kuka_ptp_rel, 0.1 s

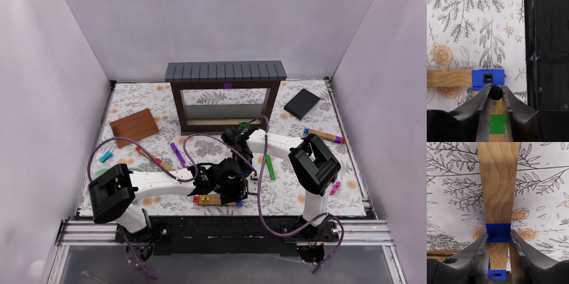R joints 44 108 71 -50 -1 47, 212 -62 25, 2 4 -100, -5 -100 -4, 20. L joints -67 88 50 -12 19 19, 104 -51 73, -6 -69 -72, -100 6 2, 12. Camera -179 23 949, 51 2 -86, 0 -100 -2

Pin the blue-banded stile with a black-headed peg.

R: PTP_REL {A1 -0.07, A2 0.02, A3 -0.01, A4 0.05, A5 0.01, A6 -0.09}
R: GRIP(0.0)
L: PTP_REL {A1 0.08, A2 -0.01, A3 -0.06, A4 0.11, A5 0.07, A6 0.00}
L: GRIP(0.0)
